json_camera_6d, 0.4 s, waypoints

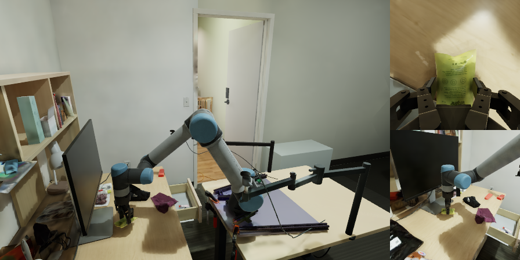R -361 459 1109, 1 95 30, 78 18 -60, 53. Camera 813, 0 -95 -30
{"arm": {"position": [-0.361, 0.459, 1.109], "rotation": [0.627, -0.235, 0.743, 0.779, 0.182, -0.600], "gripper": 0.053}}

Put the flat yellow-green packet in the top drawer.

{"arm": {"position": [-0.297, 0.399, 1.235], "rotation": [0.751, -0.286, 0.595, 0.658, 0.257, -0.707], "gripper": 0.013}}
